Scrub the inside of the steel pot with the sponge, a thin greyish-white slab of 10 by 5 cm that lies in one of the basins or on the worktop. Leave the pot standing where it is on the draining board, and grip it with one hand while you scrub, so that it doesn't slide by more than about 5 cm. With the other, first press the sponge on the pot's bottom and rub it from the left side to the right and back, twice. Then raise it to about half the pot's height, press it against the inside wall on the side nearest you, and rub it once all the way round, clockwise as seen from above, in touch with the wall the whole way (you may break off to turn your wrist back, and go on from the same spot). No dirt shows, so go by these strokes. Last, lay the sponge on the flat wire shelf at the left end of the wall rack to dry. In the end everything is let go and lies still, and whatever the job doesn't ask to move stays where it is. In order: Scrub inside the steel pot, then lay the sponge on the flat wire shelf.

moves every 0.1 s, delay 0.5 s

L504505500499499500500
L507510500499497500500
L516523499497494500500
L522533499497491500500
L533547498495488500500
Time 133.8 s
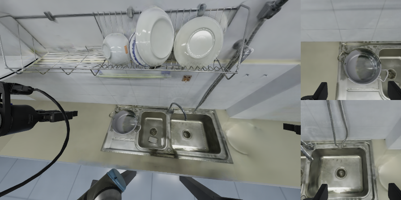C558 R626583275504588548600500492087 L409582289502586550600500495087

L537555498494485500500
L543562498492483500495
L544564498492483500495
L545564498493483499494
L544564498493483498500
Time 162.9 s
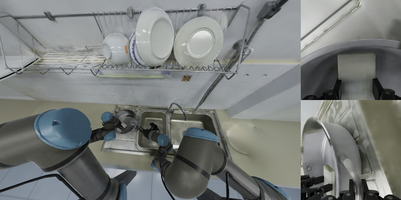C558 R464716304433563539554578468012 L417723309500600500425500566047

R501499500500501500528 L501494501
R501499500500501500528 L501488502
R500499500500501500528 L501472503
R499498500500500500516 L501461504500499500490
R502496498500500500507 L498443505502496499490
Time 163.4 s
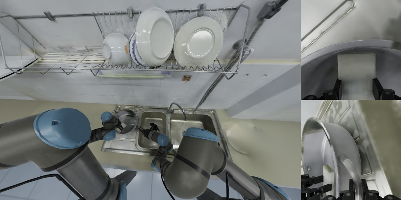C558 R464716304433563539554578468012 L416723310500600500425500566047

R505494497 L496434504502493499490
R512488493500500500510 L491425501504490498490
R516483490500500500507 L488424498504489497490
R523475484499500498516 L485423496505488497490
R526471480499500497510 L485423495504488497490
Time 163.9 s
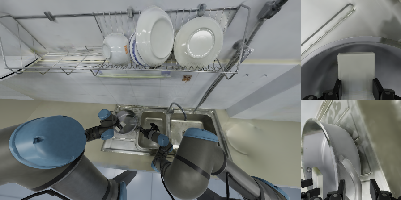C558 R464716303433563540554578467040 L417710310501600500424500565047

R528466476498500496520 L484422496505487498490
R528464474497500495511 L483423496505487498490
R527462473495500493520 L484423495505487498490
R527462471495500492511 L484423495505487498490
R526462471495500492516 L484422495505487498490
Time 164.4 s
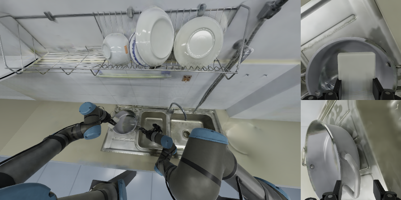C558 R471709299434564539555577467055 L412678309504600506415500552047

R526463471495500492507 L484422495505487498490
R522467475496500493506 L484422495505488499490
R520471478496500494500 L484423495505487499490
R515478484497501495500 L484423497505488499490
R512482487498501496500 L483423499505489499490
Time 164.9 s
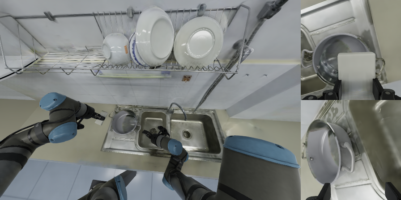C558 R485690285442574534563567462081 L404639306505599515405500531047

R506492493 L483423503505493500490
R503497497 L483424506505494500490
L483425510505497500490
L482426513504498499490
L482428517504500499490
